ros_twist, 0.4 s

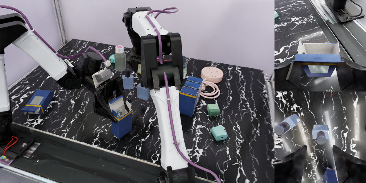R 414 -39 138, 42 -6 -91, -12 -99 1, 55. L 189 -52 109, -33 -93 -15, -94 33 -1, 62. Camera -305 -324 651, 72 31 -63, 40 -92 0

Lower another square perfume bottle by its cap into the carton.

right_twist: {linear: {x: 0.000, y: 0.001, z: 0.001}, angular: {x: 0.01, y: 0.01, z: -0.01}}
right_gripper: {position: 0.055}
left_twist: {linear: {x: -0.001, y: 0.015, z: -0.036}, angular: {x: -0.05, y: 0.08, z: 0.01}}
left_gripper: {position: 0.057}
